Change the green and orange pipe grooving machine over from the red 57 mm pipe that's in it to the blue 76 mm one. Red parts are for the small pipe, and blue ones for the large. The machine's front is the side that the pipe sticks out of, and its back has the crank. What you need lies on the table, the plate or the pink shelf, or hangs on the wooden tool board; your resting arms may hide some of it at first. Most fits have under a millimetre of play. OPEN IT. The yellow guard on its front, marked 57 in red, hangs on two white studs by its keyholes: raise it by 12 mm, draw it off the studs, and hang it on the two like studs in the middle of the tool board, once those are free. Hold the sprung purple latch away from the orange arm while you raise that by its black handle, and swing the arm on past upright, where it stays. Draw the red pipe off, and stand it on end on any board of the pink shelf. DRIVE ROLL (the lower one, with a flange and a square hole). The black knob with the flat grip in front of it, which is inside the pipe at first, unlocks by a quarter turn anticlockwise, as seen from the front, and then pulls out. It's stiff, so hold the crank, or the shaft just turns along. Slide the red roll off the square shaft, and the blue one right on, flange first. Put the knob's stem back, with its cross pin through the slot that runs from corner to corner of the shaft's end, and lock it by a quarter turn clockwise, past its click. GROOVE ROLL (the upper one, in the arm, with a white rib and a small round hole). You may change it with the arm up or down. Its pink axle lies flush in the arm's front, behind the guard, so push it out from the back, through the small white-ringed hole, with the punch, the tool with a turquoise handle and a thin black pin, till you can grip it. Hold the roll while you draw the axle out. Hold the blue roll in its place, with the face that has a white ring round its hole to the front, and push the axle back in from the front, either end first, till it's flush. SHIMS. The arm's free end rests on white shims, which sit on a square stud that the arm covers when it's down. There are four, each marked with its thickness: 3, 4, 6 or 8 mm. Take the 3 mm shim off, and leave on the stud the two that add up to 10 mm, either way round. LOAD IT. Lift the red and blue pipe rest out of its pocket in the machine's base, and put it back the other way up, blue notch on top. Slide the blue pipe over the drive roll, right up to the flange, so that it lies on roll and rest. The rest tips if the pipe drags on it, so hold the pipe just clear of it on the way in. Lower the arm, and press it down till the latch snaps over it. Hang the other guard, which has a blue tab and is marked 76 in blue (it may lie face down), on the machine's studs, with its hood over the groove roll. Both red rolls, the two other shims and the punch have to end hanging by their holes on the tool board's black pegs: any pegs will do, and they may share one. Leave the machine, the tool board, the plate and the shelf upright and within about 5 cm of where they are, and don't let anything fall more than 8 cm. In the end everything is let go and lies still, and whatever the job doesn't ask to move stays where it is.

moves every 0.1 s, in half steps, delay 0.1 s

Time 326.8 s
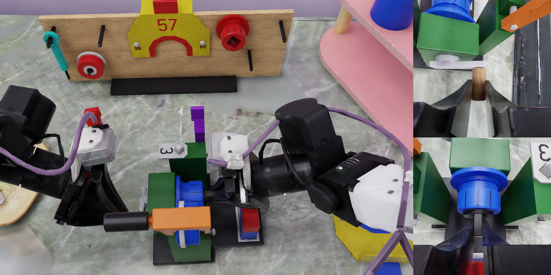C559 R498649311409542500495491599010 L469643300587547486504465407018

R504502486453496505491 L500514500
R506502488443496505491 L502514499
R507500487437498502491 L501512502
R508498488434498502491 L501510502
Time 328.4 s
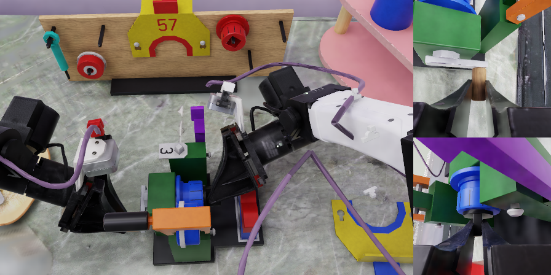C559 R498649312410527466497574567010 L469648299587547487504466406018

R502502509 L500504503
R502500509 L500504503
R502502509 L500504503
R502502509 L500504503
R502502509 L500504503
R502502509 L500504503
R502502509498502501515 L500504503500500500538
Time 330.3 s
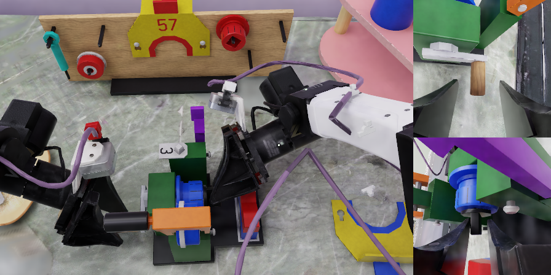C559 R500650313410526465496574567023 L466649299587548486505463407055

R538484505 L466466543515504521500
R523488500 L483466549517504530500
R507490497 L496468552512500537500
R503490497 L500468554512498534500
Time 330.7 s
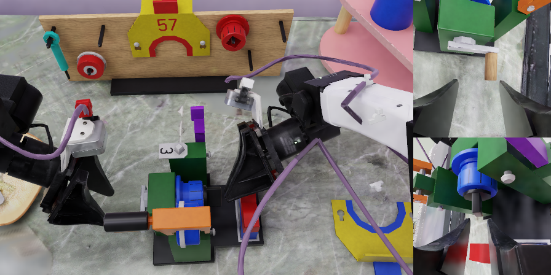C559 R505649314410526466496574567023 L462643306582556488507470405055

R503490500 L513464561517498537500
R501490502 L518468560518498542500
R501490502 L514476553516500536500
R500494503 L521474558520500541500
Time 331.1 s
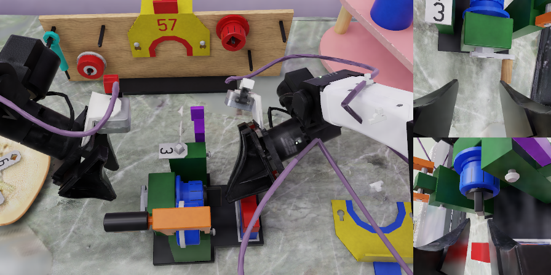C559 R505648314410526466496574567023 L466638314572569492509479403055

R501494502 L518478555520498541500
R501496502 L515478550519496536500
R501496502 L523480538517500527500
L518486529515500521500
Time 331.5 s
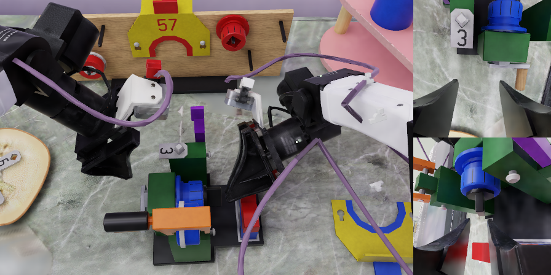C559 R505648314410526466496574567023 L471635320560580496509489401055

L520486528514500517500
L524486524513502513500
L519484523513502510500
L516484523513502507500
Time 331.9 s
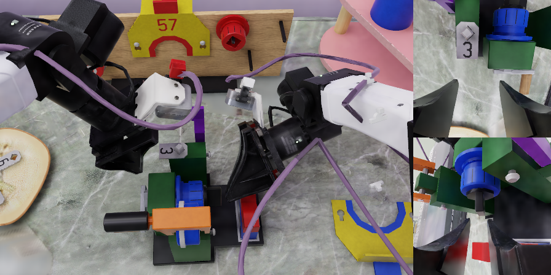C559 R505648314410526466496574567023 L474634322555584498508492401055

L514484524513502507500
L515484521513502507500
L516484523512502506500
L515484521512502506500
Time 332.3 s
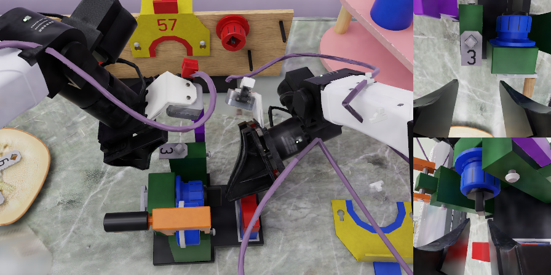C559 R505648314410526466496574567023 L477634323552585499506496400055

L511486520511500504500
L505486516508498504500
L503486516508498504500
L501486517510498502500
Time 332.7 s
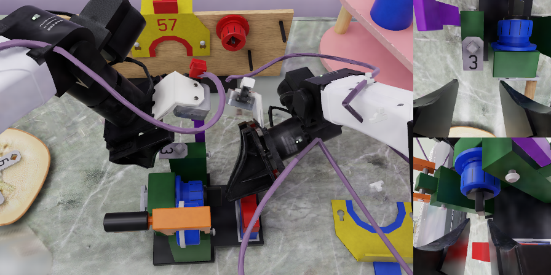C559 R505648314410526466496574567023 L479633324551586500505497400055

L501486514508500501500
L501488514508500501500
L503488513508500501500
L503490510506500501500
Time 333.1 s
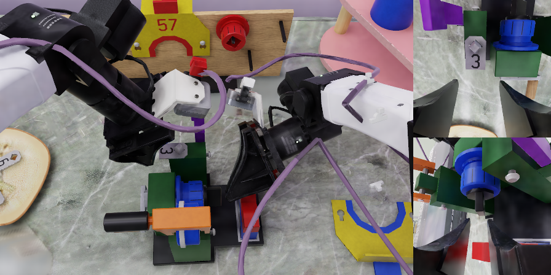C559 R505648314410526466496574567023 L479633325551586501506498400055

L502496506
L501498504
hold
hold
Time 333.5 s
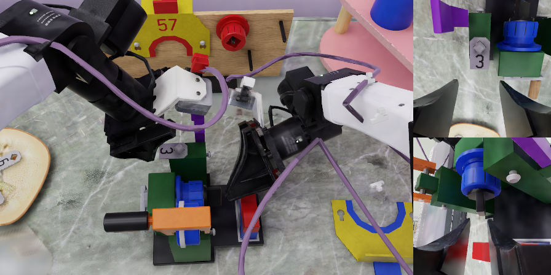C559 R505648314410526466496574567023 L479631326550586503505501400055

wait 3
L505510503
L511520507502498499500
L515526509
L518530509
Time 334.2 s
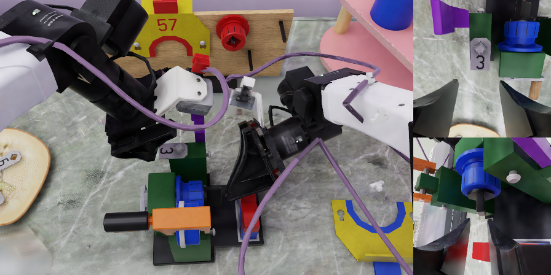C559 R505648314410526466496574567023 L479632327550586503506501400055

L514532504
L512534498
L509534495
L508534491497500503500
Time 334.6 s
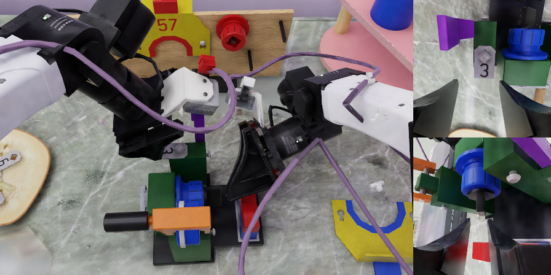C559 R505648314410526466496574567023 L481634328551586504506502400055

L510534490
L507528492
L505524493
L502520496
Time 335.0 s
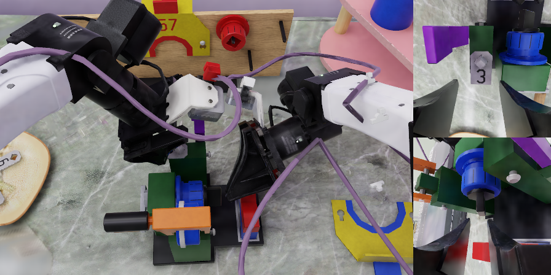C559 R505648314410526466496574567023 L483636327551586504505501400055

L499520496
L499520496
L499520496
L499516496
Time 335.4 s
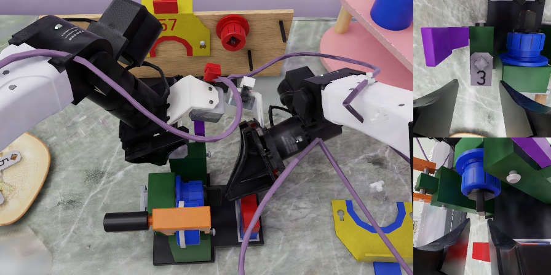C559 R505648314410526466496574567023 L483637327550586504505501400055

L500508497
hold
hold
hold
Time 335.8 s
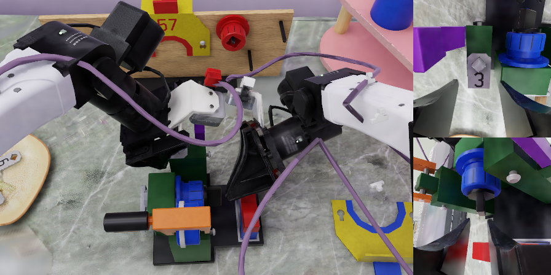C559 R505648314410526466496574567023 L483639326550587503506500400055

hold
hold
L500500500500502500460
L500500500500502500460
L500500500500502500471
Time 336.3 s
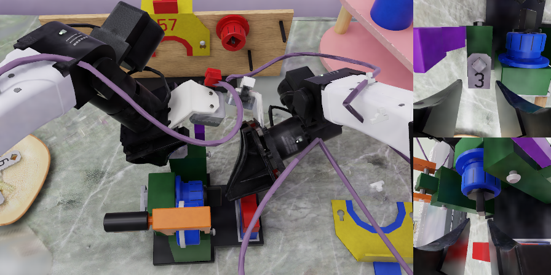C559 R505648314410526466496574567023 L483639326550587503506500400045

L500498500500502500490
L500500500500502500490
L500498500500502500490
hold
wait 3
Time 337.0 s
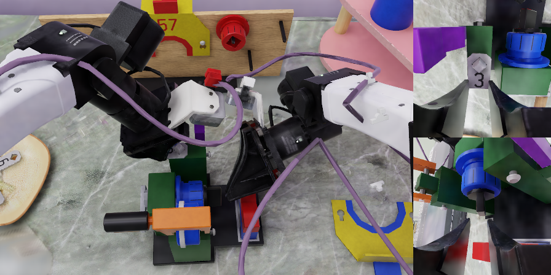C559 R505648314410526466496574567023 L483639326550587503505501400027

L498488494496500501490
L494478489494500502490
L498466494496500501490
L499458498502500499490
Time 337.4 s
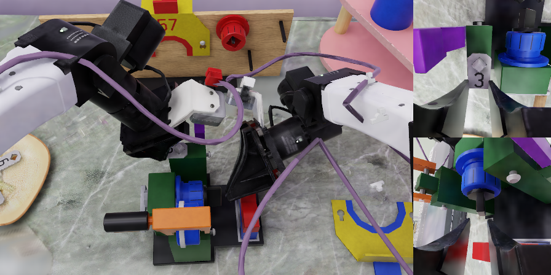C559 R505648314410526466496574567023 L483638326549587502505500400027

L499466498
L500478497
L500484497
L500484500
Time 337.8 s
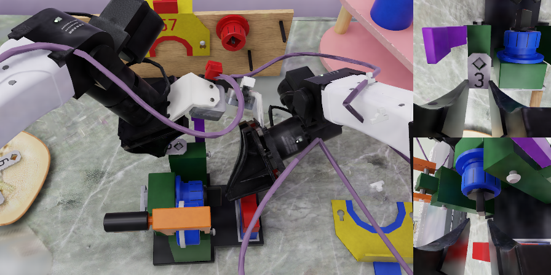C559 R505648314410526466496574567023 L483635326549587502505500400027

L501484502
L501484502
L501486502
L501488502
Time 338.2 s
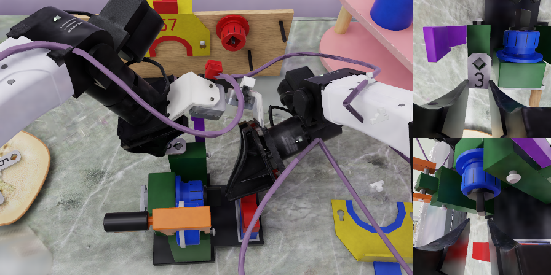C559 R505648314410526466496574567023 L483635326549587502505500400027

L502492499
L500492500
L500494500
L502496499
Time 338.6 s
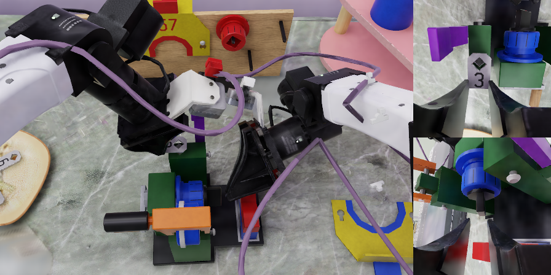C559 R505648314410526466496574567023 L483634326550587503505500400027

L502496499
L502496499
L500496500
L500496500
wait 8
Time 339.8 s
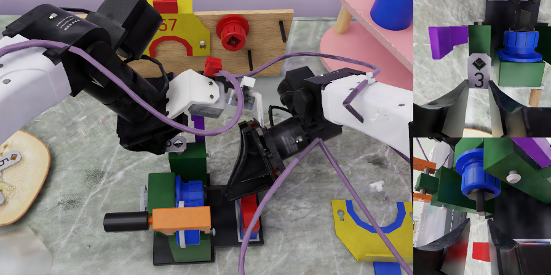C559 R505648314410526466496574567023 L483633326550587503505501400027

hold
L493486516508488491490
L484472531517476483490
L472466538525464477490
L459470541528456475490
L455482546530452473490
L457490552530450473490
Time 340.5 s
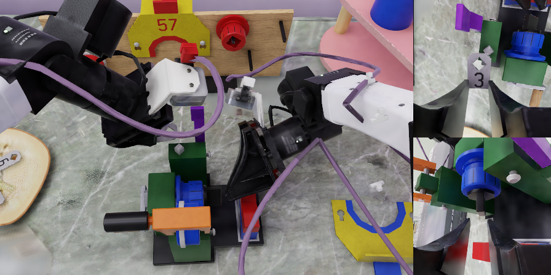C559 R505648314410526466496574567023 L480628327556581517516509402027

L461494557530448473490
L462492564531448472490
L462490567533448471490
L460488568535448470490
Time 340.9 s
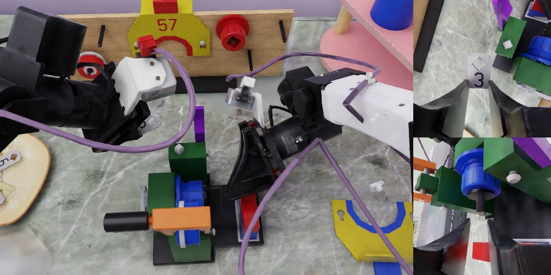C559 R505648314410526466496574567023 L473626331560569541540518410027

L458486570535446470490
L458484570536446468490
L458488572533448468490
L457492574533448468490
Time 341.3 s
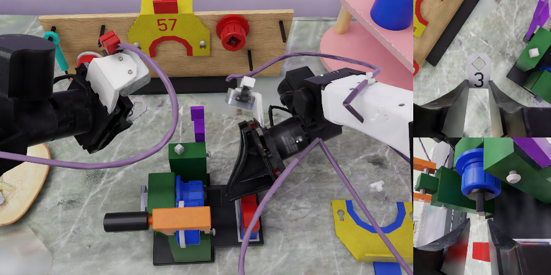C559 R505648314410526466496574567023 L468625336557555561560523424027

L455492572533448468490
L457490568535448470490
L456488566536448468490
L456486566538448467490
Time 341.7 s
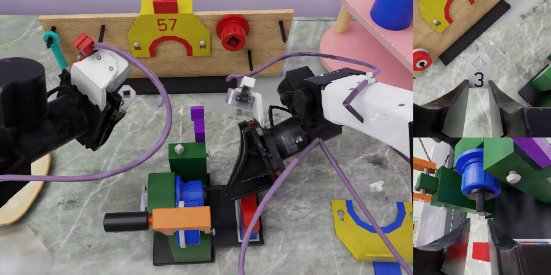C559 R505648314410526466496574567023 L464628341550543575575522437027

L455486565539448466490
L456488564539448466490
L455490565536446465490
L452490562538446464490
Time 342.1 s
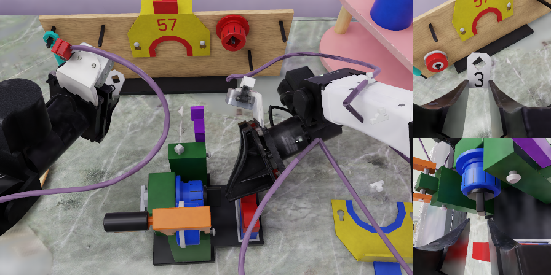C559 R505648314410526466496574567023 L460627349537523590589518459027

L451486563540446463490
L454486558540448463490
L457494558540450463490
L457500558538450464490
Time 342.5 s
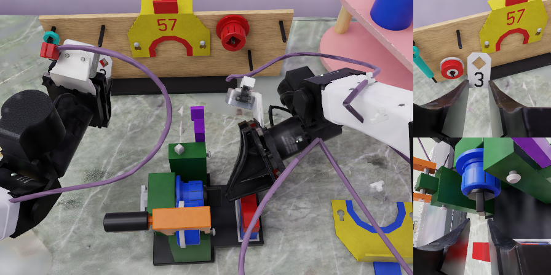C559 R505648314410526466496574567023 L455628358518507598598510481027

L463512550529460472490
L470514539519470479490
L478500533517478483490
L484490531516484487490
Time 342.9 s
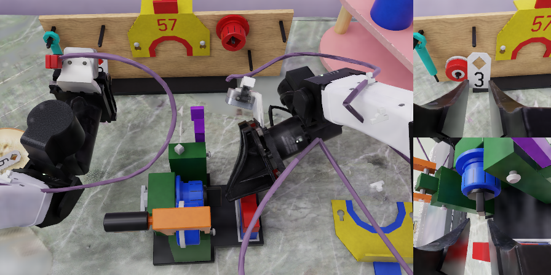C559 R505648314410526466496574567023 L452634364504499600600503496027

L486498527512486490490
L486508521508488494490
L485508517508488494490
L485506517506490495490
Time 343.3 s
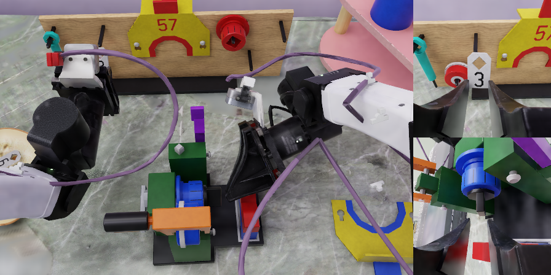C559 R505648314410526466496574567023 L452634367501496600600501499027

L485506520506490495490
L488506523506492495490
L489508524505492496490
L487508518505492496490
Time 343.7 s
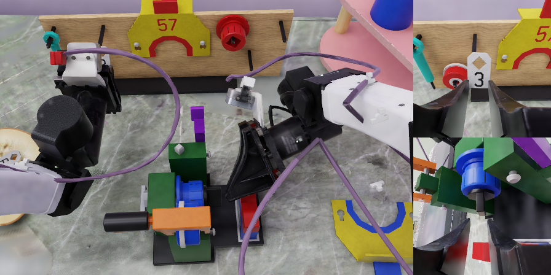C559 R505648314410526466496574567023 L452635369501496600600501499027

L483506514505490496490
L482506509505490496490
L482506509505490496490
L482504509505492496490
L482504509505492496490
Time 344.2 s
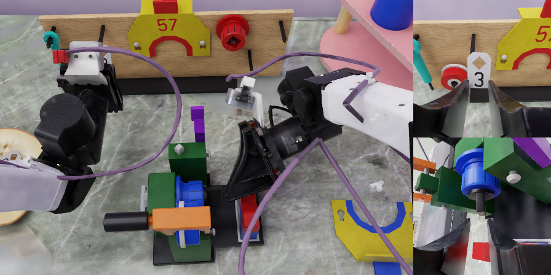C559 R505648314410526466496574567023 L453636370501496600600501499027

L483502508505492496490
L487498506505494496490
L493494503503496497490
L496494501
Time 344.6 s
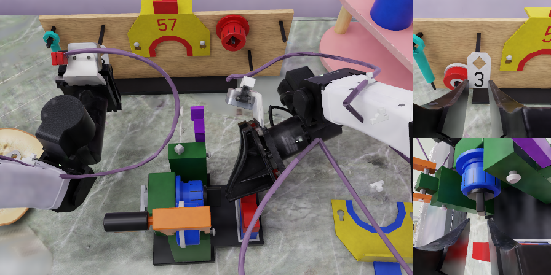C559 R505648314410526466496574567023 L451637371498495600600500502027

hold
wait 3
L503502503
L503502507
L503502513499500498490
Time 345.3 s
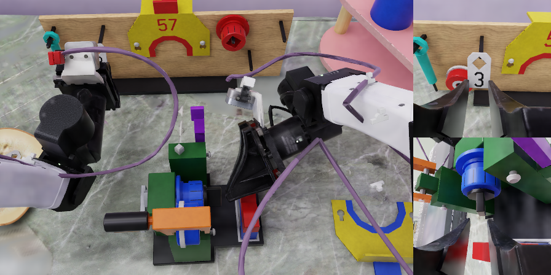C559 R505648314410526466496574567023 L450636371496493600600499504027

L503506516
L503514516
L501520514494500502490
L502520509494500502490
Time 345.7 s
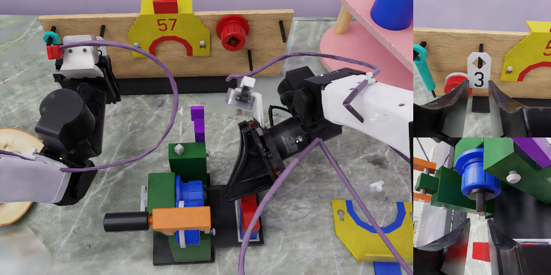C559 R505648314410526466496574567023 L450634374496491600600498504027

L502518506494500502490
L503518503494500502490
L501516502494500502490
L501518502493500503490
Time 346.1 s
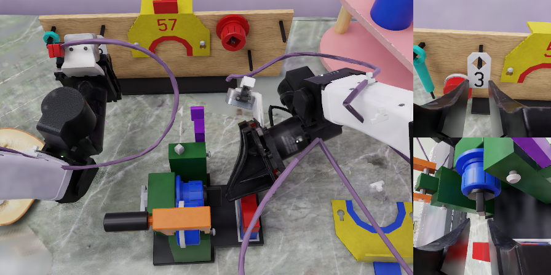C559 R505648314410526466496574567023 L450634375495491600600497504027

L503518500493500503490
L503518500494500502490
L503516500495500504490
L503516500495500504490
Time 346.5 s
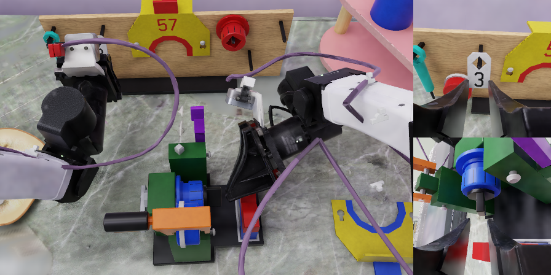C559 R505648314410526466496574567023 L450634375495492600600498504027

L500500500500500500490
L500500500
L500492500
L500486500
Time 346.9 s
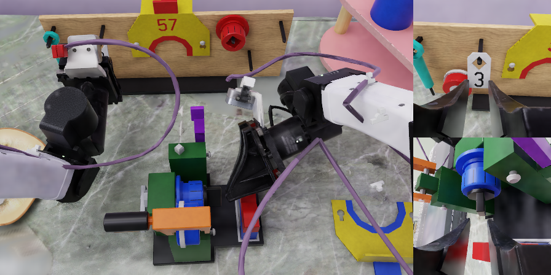C559 R505648314410526466496574567023 L450637375495494600600499505027

L500484500
L500486503
L499486506
L499486511
L500488516
L499490514
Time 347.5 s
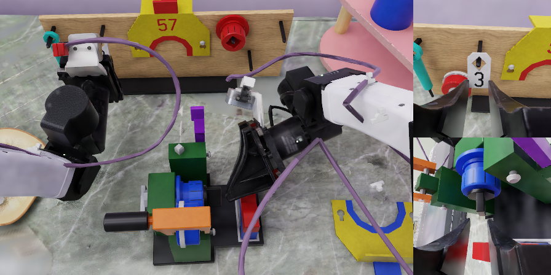C559 R505648314410526466496574567023 L451636376495493600600498505027

L497492515
L497494515
L499492514
L500494516
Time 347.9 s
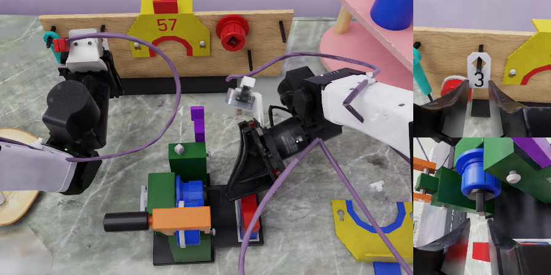C559 R505648314410526466496574567023 L450636378494493600600498506027

L501492517
L503492516
L501492517
L501492517
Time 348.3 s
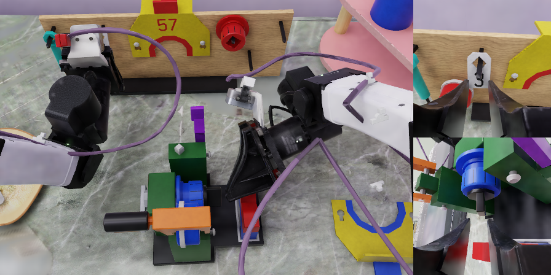C559 R505648314410526466496574567023 L450637381494493600600498506027

L501492514
L502492509
L503492503
L504490502
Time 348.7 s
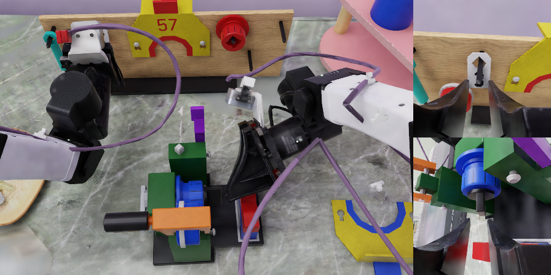C559 R505648314410526466496574567023 L450637383494493600600498506027

L504490502
L501490502
L501492502
L500492500
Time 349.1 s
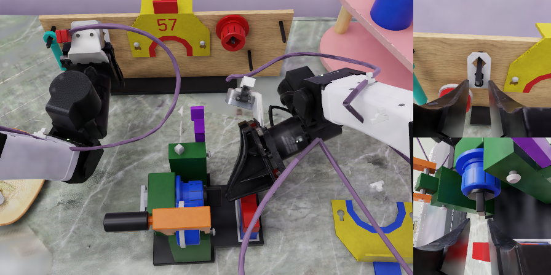C559 R505648314410526466496574567023 L450637383495493600600498505027

L502492499
L502492499
L500492500
L500492500
L500492500
L500492500
L500494500
L500494500
L500494500
L500494500
L500494500
L500494500
L500494500
L500494500
L500494500
L500494500
L500496500
L500496500
L500494500502500499530
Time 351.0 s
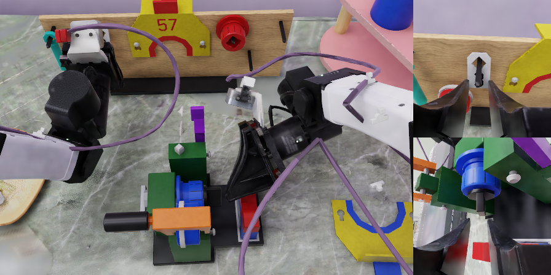C559 R505648314410526466496574567023 L450637383495493600600498504027

L500496500502500499530
L500496500500500500525
L499504498
L499510498
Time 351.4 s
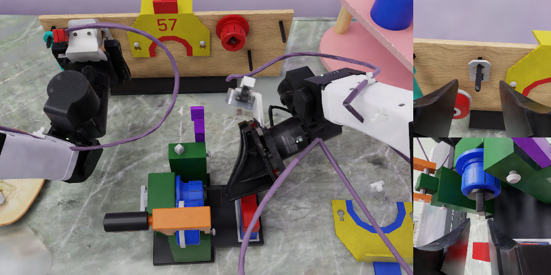C559 R505648314410526466496574567023 L450635383495490599600497504055

L499510498
L499510498
L499510498
L499510498
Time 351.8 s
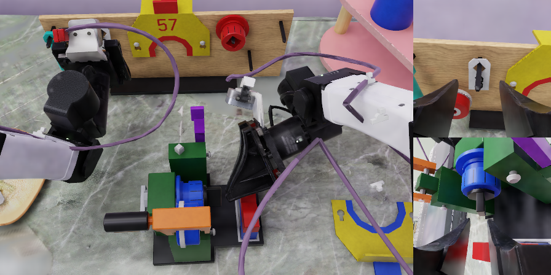C559 R505648314410526466496574567023 L450635383495491599600497504055

L504508479
L507504458
L505524437489514506500
L500548423482526512500
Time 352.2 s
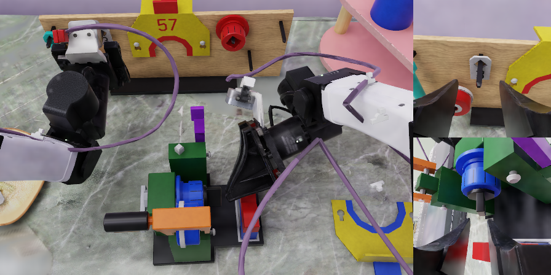C559 R505648314410526466496574567023 L450635382495492600600498504055

L503546441483526511500
L490552446477532513500
L472556446471534515500
L470554450474530516500
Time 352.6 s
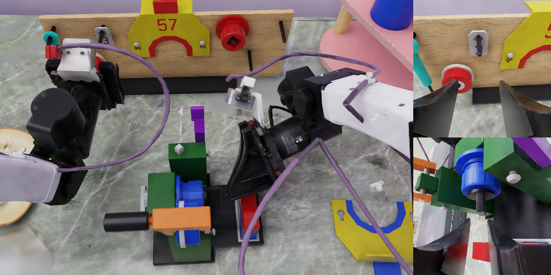C559 R505648314410526466496574567023 L449640372507500600600501493055

L467546450473536517500
L471546449469544520500
L460560435462550523500
L448564426459552523500
